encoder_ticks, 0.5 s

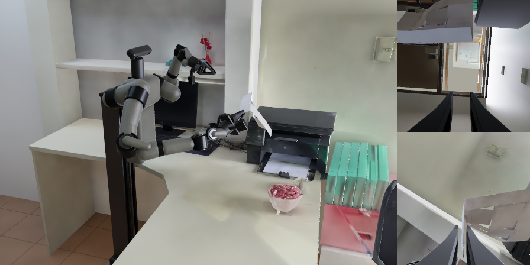R joints -18 47 -26 -117 121 19 -28, 501 -15 389, 43 79 43, 47 22 -86, 8. L joints 30 65 121 -143 12 -66 -73, 273 254 498, 92 -1 -38, -1 100 -5, 18. Camera 899 -1577 884, -34 88 -34, 93 36 0
1842,2587,1750,711,3427,2259,1728,8,2388,2793,3430,426,2186,1294,1212,18

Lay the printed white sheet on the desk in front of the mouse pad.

1962,2748,1814,558,3460,2295,1679,0,2388,2793,3430,426,2186,1294,1212,17
